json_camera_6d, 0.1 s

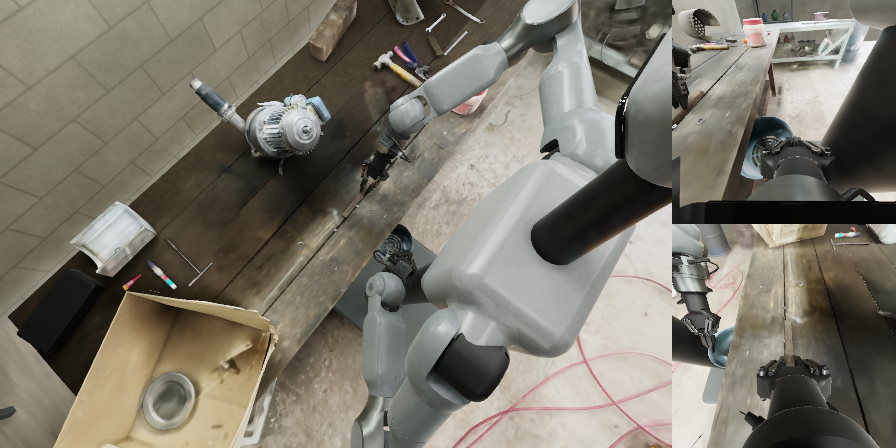R 95 -109 1013, -31 62 72, -78 -60 18, 18. L 261 96 1028, 45 -32 83, 77 61 -18, 5. Camera 956, 0 -29 -96
{"right": {"position": [0.095, -0.109, 1.013], "rotation": [-0.547, 0.503, -0.669, -0.777, -0.602, 0.182], "gripper": 0.018}, "left": {"position": [0.261, 0.096, 1.028], "rotation": [0.448, -0.723, -0.525, 0.771, 0.610, -0.182], "gripper": 0.005}}

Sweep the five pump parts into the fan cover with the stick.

{"right": {"position": [0.113, -0.097, 1.009], "rotation": [-0.547, 0.504, -0.669, -0.777, -0.603, 0.181], "gripper": 0.000}, "left": {"position": [0.260, 0.096, 1.028], "rotation": [0.448, -0.723, -0.525, 0.771, 0.610, -0.182], "gripper": 0.000}}
